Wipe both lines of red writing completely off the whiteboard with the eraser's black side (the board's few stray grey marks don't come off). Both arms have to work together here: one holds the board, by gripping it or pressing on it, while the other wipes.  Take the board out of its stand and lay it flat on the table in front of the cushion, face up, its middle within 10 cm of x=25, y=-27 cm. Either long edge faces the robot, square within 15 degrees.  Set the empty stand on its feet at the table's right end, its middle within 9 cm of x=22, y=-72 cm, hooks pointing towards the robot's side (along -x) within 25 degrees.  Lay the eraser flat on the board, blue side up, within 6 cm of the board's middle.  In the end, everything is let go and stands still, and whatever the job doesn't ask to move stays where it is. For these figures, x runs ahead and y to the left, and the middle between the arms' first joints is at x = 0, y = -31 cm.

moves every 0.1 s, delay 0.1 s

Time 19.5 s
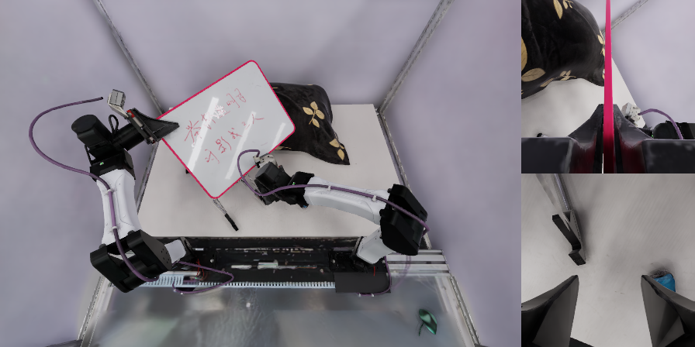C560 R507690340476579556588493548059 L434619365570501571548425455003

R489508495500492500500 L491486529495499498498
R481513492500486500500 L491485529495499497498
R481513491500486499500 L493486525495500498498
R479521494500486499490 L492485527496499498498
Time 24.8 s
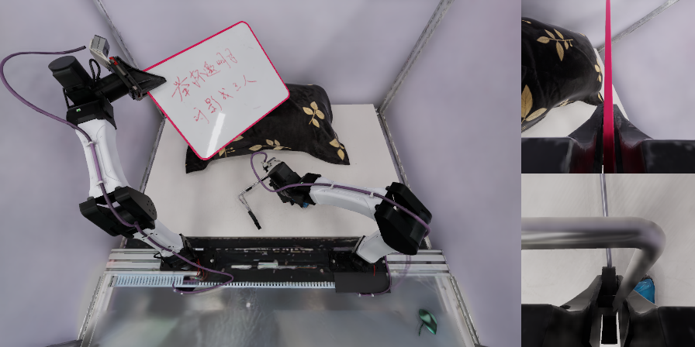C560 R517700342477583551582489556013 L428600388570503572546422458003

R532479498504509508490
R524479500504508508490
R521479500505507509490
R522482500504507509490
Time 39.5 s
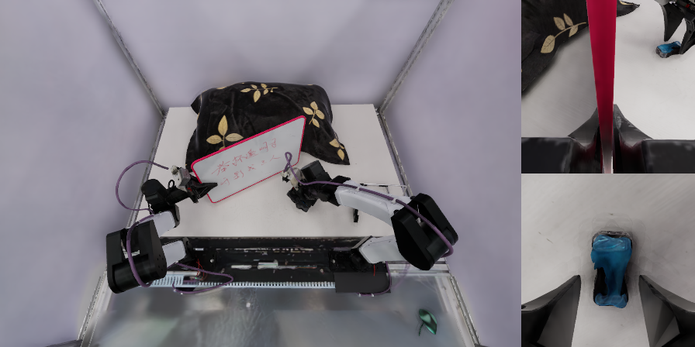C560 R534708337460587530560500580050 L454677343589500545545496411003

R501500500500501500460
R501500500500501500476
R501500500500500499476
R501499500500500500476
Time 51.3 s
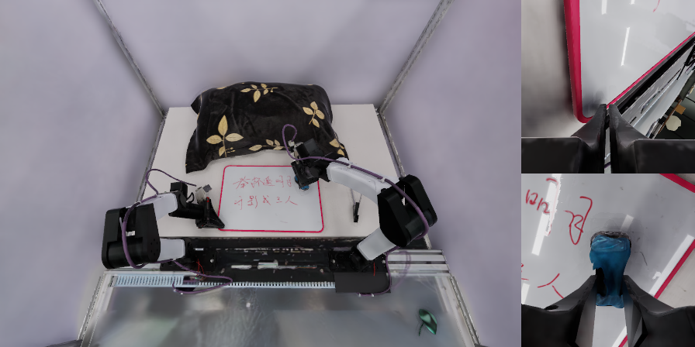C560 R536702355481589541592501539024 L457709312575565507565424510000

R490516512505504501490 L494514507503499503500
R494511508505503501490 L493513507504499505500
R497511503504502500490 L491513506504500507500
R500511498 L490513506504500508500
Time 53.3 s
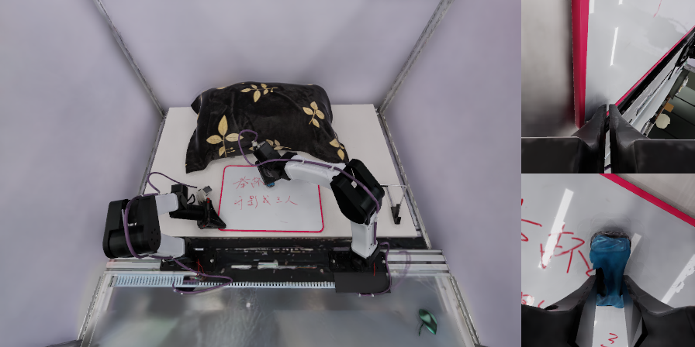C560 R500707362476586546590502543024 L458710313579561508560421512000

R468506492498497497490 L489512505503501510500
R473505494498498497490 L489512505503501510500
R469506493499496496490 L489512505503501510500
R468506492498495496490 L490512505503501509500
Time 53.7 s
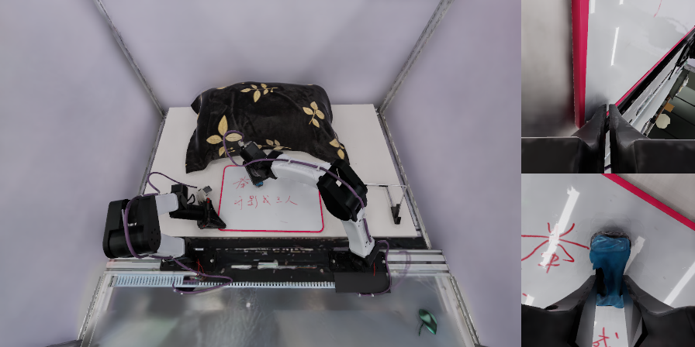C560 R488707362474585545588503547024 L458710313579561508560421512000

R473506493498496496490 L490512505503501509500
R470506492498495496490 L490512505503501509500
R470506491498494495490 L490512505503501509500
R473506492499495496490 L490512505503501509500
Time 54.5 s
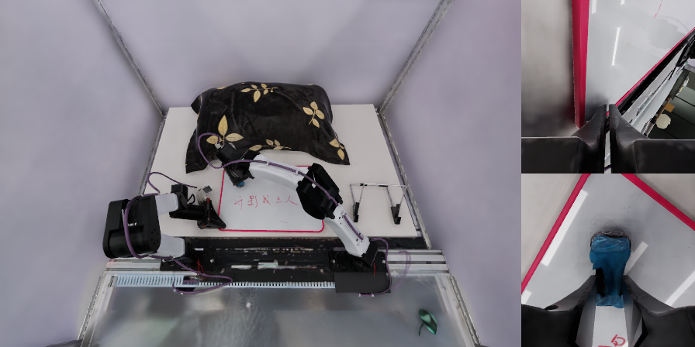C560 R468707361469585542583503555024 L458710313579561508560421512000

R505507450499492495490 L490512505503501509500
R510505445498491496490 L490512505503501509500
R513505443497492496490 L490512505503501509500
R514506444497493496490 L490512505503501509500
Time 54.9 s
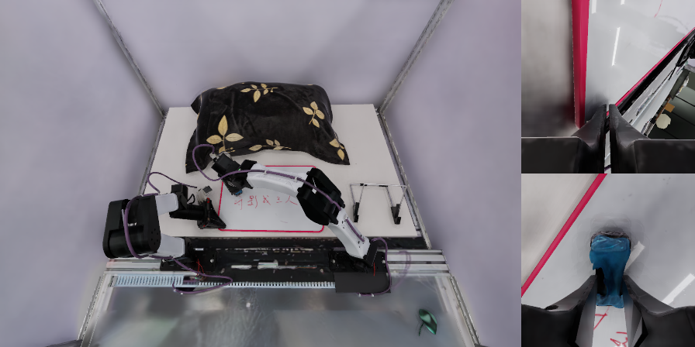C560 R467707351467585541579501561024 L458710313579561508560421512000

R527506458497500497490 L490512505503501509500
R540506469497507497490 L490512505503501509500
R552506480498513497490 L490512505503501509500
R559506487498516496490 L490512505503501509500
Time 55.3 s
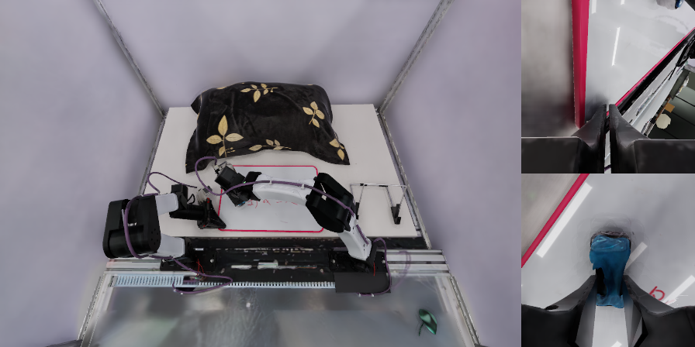C560 R471707340466585540579503562024 L458710313579561508560421512000

R550507493499514495490 L490512505503501509500
R550507495499513495490 L490512505503501509500
R554507498499514495490 L490512505503501509500
R550506498500512495490 L490512505503501509500
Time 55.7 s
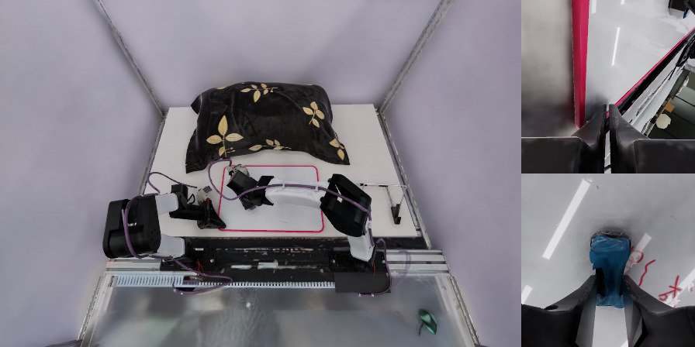C560 R482707337469585542585505553024 L458710313579561508560421512000

R556506499500510493490 L490512505503501509500
R559508498500508493490 L490512505503501509500
R552507497500506494490 L490512505503501509500
R555507497500506493490 L490512505503501509500
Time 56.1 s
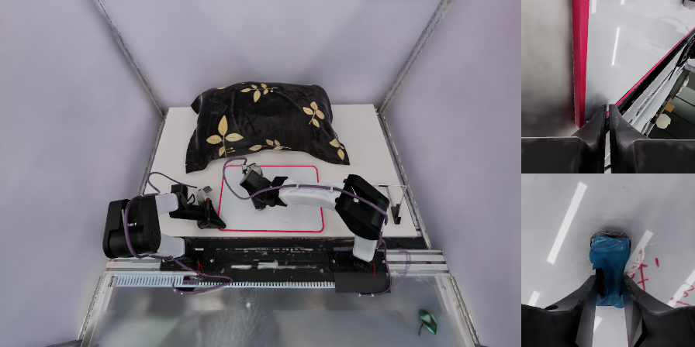C560 R494707336473585544589505545024 L458710313579561508560421512000

R555507497500505494490 L490512505503501509500
R549508496500504494490 L490512505503501509500
R553508495499503494490 L490512505503501509500
R553508495499502494490 L490512505503501509500
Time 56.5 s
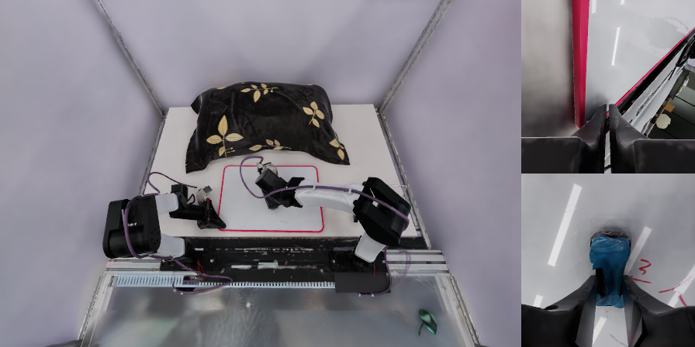C560 R506707337476585546592505539024 L458710313579561508560421512000

R546507494499501494490 L490512505503501509500
R551507493499501493490 L490512505503501509500
R552509492498500493490 L490512505503501509500
R546508491499499494490 L490512505503501509500
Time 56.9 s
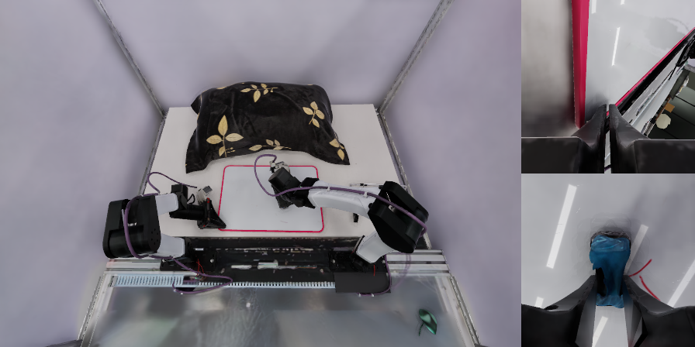C560 R517707337478585547593504536024 L458710313579561508560421512000

R546508491498499494490 L490512505503501509500
R540509490498498494490 L490512505503501509500
R536509490498498495490 L490512505503501509500
R529503490498497495490 L490512505503501509500
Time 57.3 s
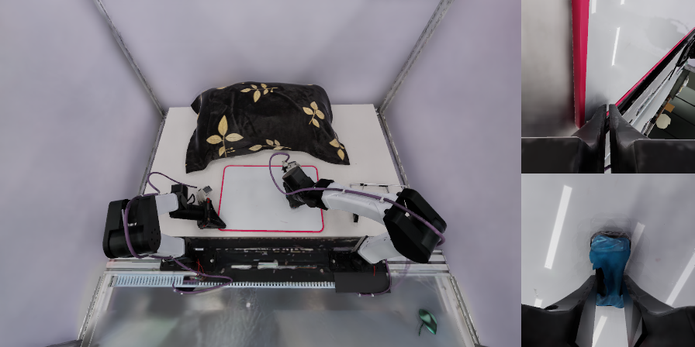C560 R527707337480585548594503533024 L458710313579561508560421512000

R521498490498497495490 L490512505503501509500
R515498491498497496490 L490512505503501509500
R512495491498497497490 L490512505503501509500
R511493494499498497490 L490512505503501509500
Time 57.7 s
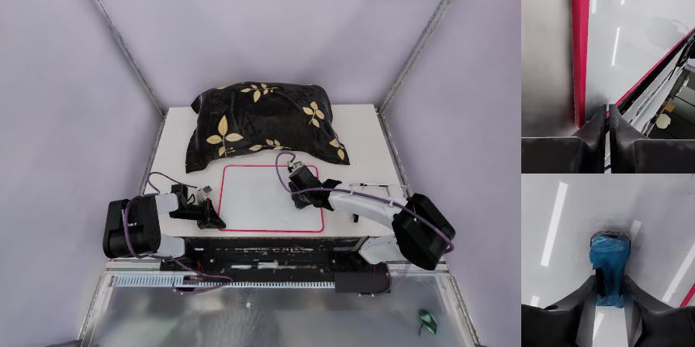C560 R532706336481586547594502534024 L458710313579561508560421512000

R509491494499498497490 L490512505503501509500
R508490496499498498490 L490512505503501509500
R506488498 L490512505503501509500
R505487498 L490512505503501509500
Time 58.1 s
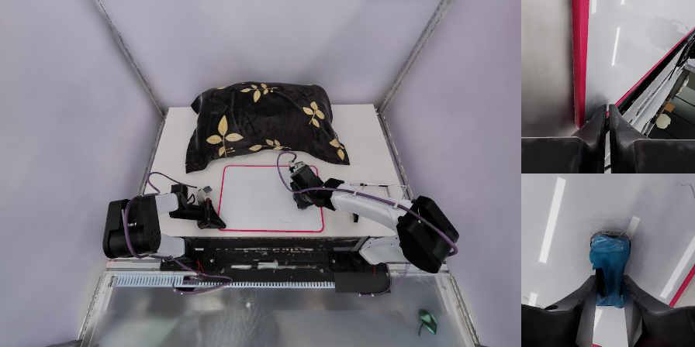C560 R534704335482587546594501534024 L458710313579561508560421512000

R505489498 L490512505503501509500
R504492497 L490512505503501509500
R504495497 L490512505503501509500
R504496498 L490512505503501509500
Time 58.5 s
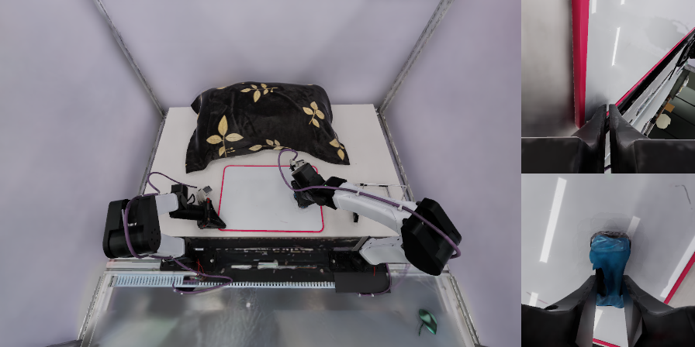C560 R534702335482587546594502534024 L458710313579561508560421512000

R503496498 L490512505503501509500
R503496499 L490512505503501509500
R502496499 L490512505503501509500
R501497500 L490512505503501509500
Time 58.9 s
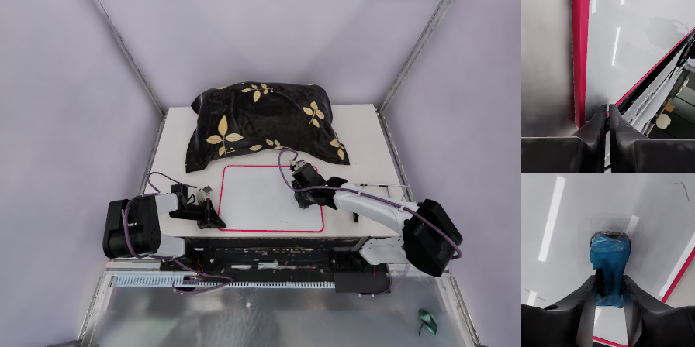C560 R535702335482587546594501535024 L458710313579561508560421512000

L490512505503501509500
L490512505503501509500
L490512505503501509500
L490512505503501509500
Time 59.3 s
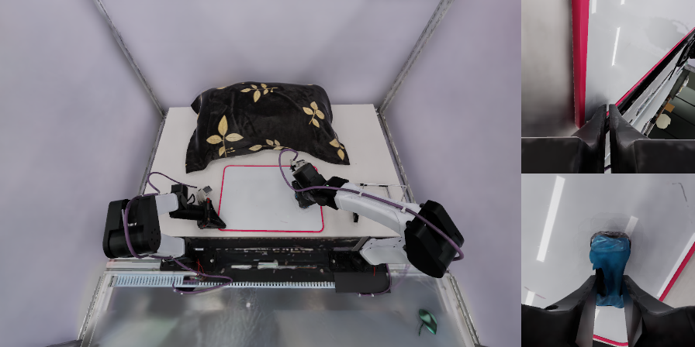C560 R535701335482587546593501536024 L458710313579561508560421512000

L490512505503501509500
L490512505503501509500
L490512505503501509500
R491501502 L490506505503501509500
R481502504500499500490 L490501505503501509500
R467503508500498500490 L490493505503501509500
R458505509 L490485504503501509500
R458505509501499500490 L492481504501501507500
R457504510502500500490 L491473504499500503500
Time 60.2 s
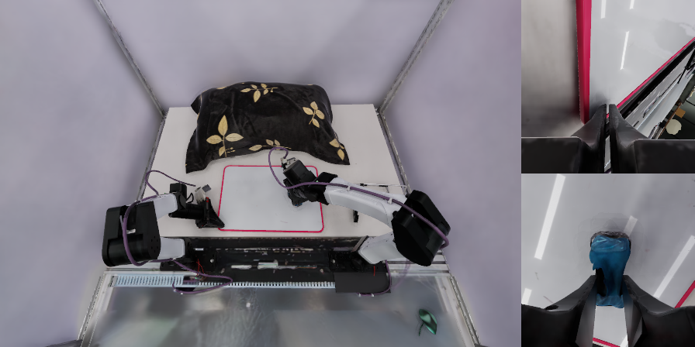C560 R526701337480588544592501540024 L456710314574566511566425508000

R458504511 L491466503496500499500
R459504511502501500490 L491463502495499497500
R464506509 L486459505496500496514
R469507507501501500490 L482458506495501495507
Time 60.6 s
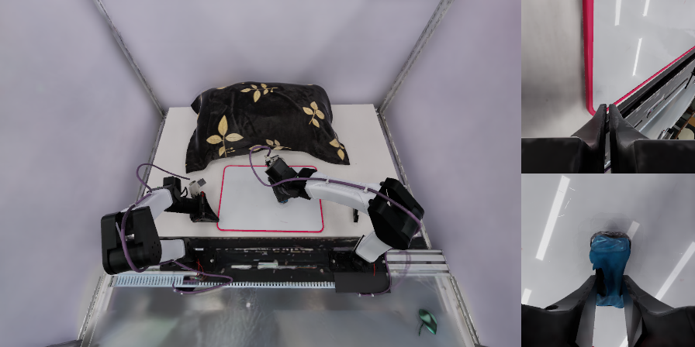C560 R513701341479587544591501542024 L451705318570570513570429506000

R470508506 L477455508495501494506
R479507504 L486465501494502493500
R488512501 L487466498493502493532
R496517499 L486465497493502492533
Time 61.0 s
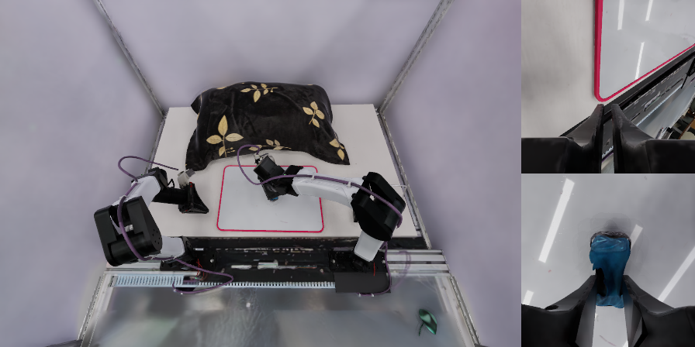C560 R504702344477587544590502543024 L442698324569571515571430506009

R498518499 L481465502494501493540
R498519498 L480467504496501493536
R500516497 L486471498495501492540
R501513497 L489473497495501492527
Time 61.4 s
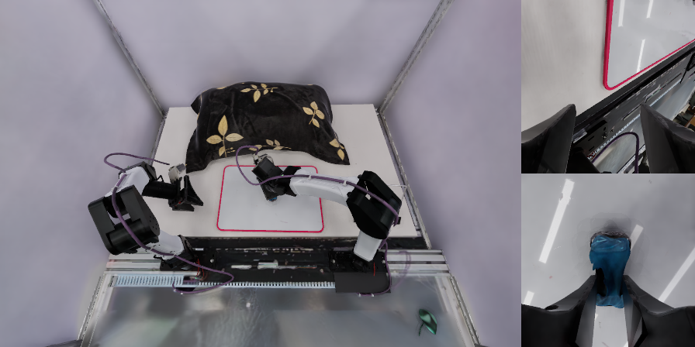C560 R503704344477587544590502543024 L433693327569572513572430506066

R502513496500501498537 L496475496495500492512
R503514495500501497537 L502477495495500492500
R503511494500501497533 L507479494495500492500
R504507493500501497500 L508480494495499492500
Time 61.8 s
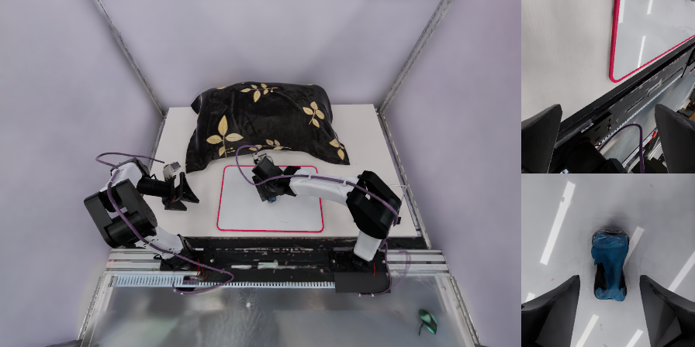C560 R503704345477586545590502543059 L429692328569571512571430505085

R505492490 L508480496496498493500
R507477488 L508480497496498493500
R508475489 L508480497496498493500
R512463489501502500504 L508482497496498493500
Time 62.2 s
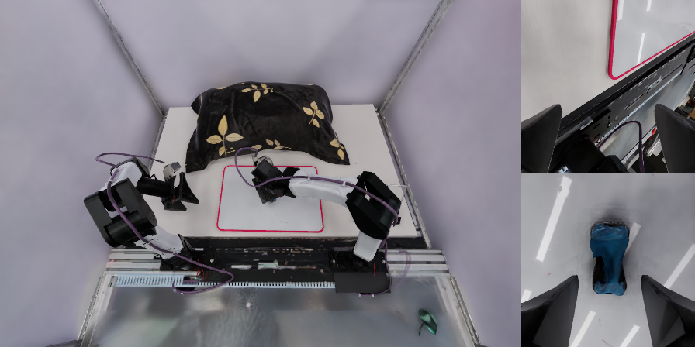C560 R504704342479588544590500543060 L429691327569571510571430505085

R516456489 L509485495496498493500
R517464490 L509489495496498493500
R526472489500502500507 L507492496497498495500
R535480489500501500507 L504495498499499497500
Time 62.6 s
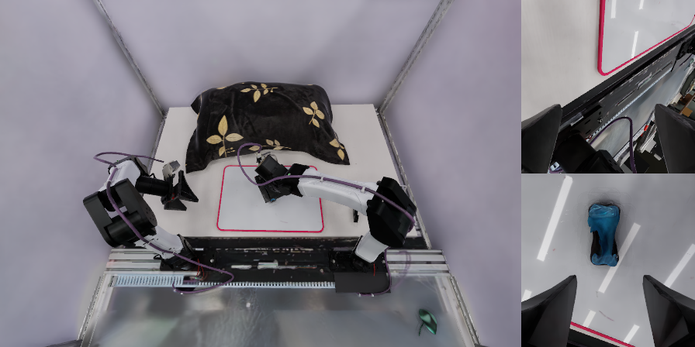C560 R507693340478587545590501543064 L430687327572568509568427508085

R545486486499501499505 L502498500
R552489483499501498506
R551491483498500498506
R550493482498498498500
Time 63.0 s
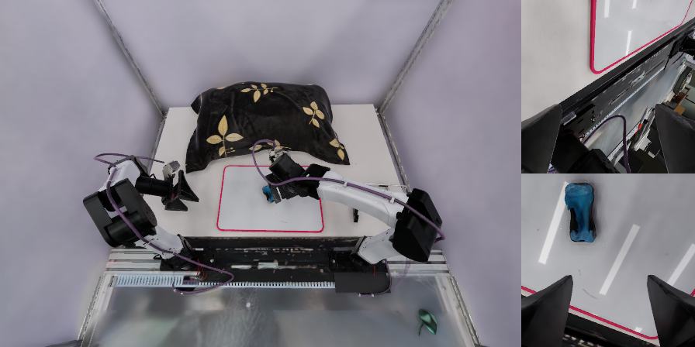C560 R518687337478585547591501540073 L431686326574567509566425509085

R536498485497497497500
R536499484497497497506
R537499484497497497506
R543500482496497497500
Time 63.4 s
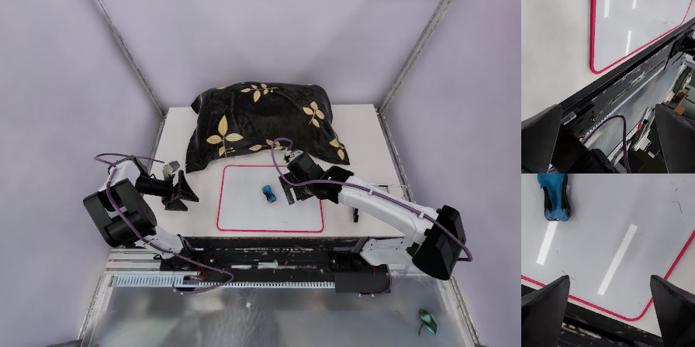C560 R529683334478585548592501540079 L431686326574567509566425509085

R537499484497498498500
R530499485497497498500
R525504485496496497500
R525505486496497497500
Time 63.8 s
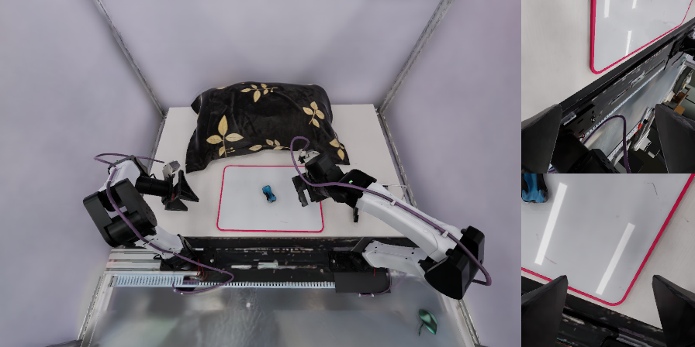C560 R540680331478585549592501540081 L431686326574567509566425509085

R522505487496497497500
R518504487496497498500
R514505489496497498500
R513506489496497498500
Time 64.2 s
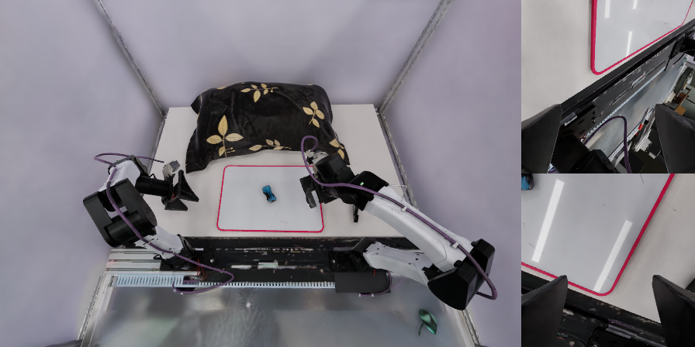C560 R545679330479585548592501540081 L431686327574567510566426509085

R512506490496497498500
R512506490497497498500
R512506490497498499500
R509507491497498499500
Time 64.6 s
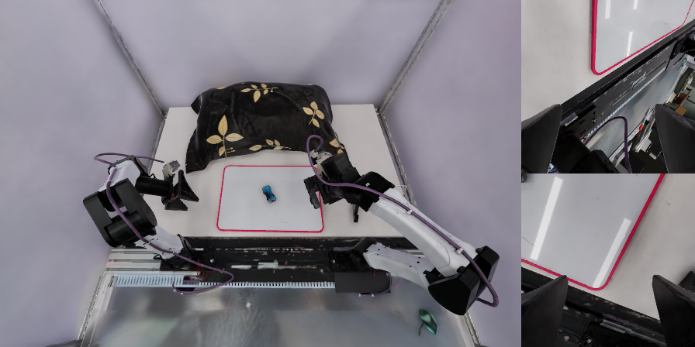C560 R548679329479585548591500540081 L431687327574567510566426508085

R506507492497498499500
R503507493496498499500
R502508494496498499500
R502508494497498499500
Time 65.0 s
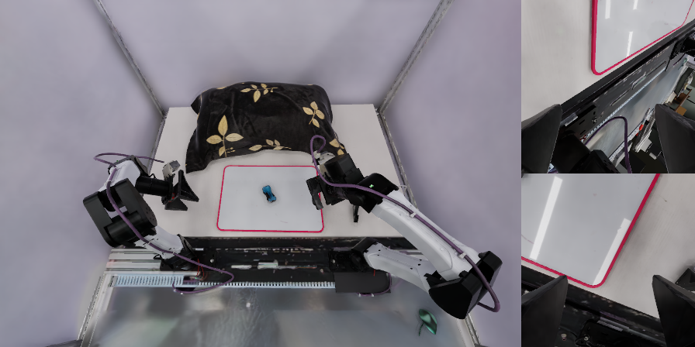C560 R550678328478585548591500541081 L431686327574567510566426508085

R502507494497498499500
R502506495497499499500
R501504497
R501502499
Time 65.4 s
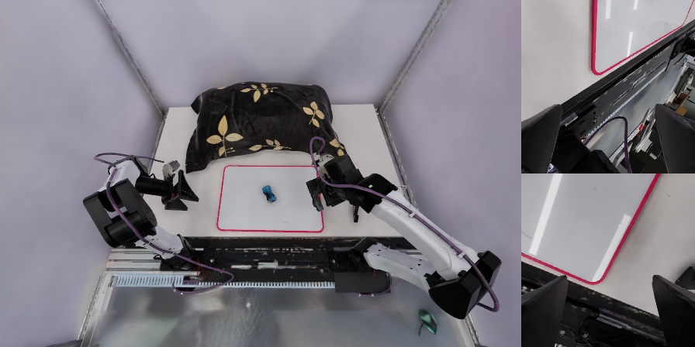C560 R550680327478587545591501542081 L431686327574567510566426508085

hold
hold
hold
hold
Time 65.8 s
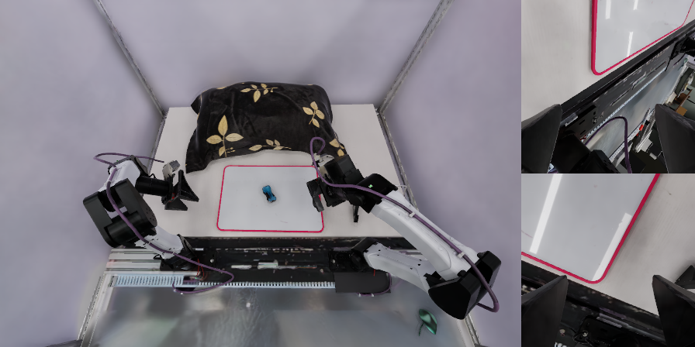C560 R550680327478587545591501542081 L431686327574567510566426508085

hold
hold
hold
hold
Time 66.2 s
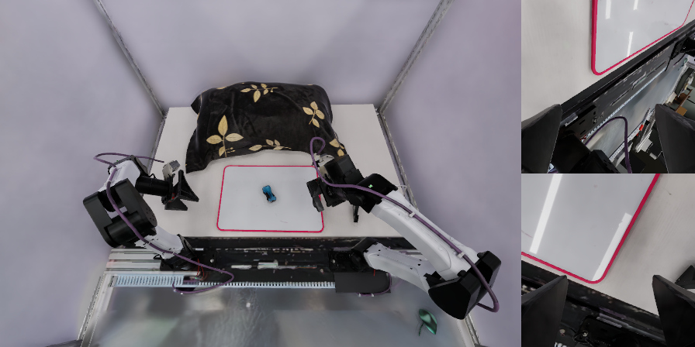C560 R550680327478587545591501542081 L431686327574567510566426508085

hold
hold
hold
hold
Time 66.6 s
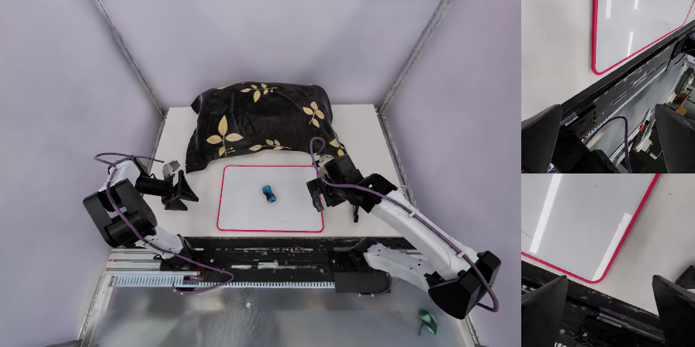C560 R550680327478587545591501542081 L431686327573567510567426508085

hold
hold
hold
hold
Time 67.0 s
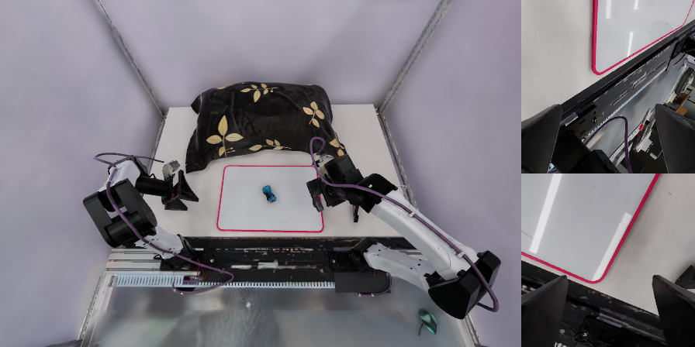C560 R550680327479587544591501542081 L431686327573567510567426508085

done
